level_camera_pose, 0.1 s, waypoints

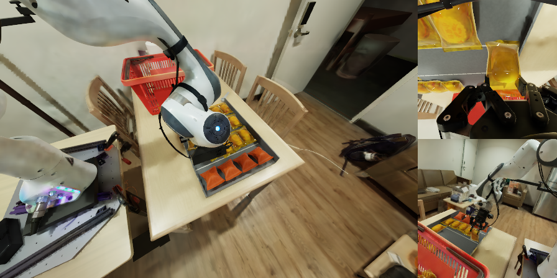R -78 474 378, -28 78 56, -91 -4 -40, 52. Camera 575, 0 80 61, 100 1 0
R481619345472578556409496460052

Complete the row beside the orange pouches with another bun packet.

R485620342474577559408500460052
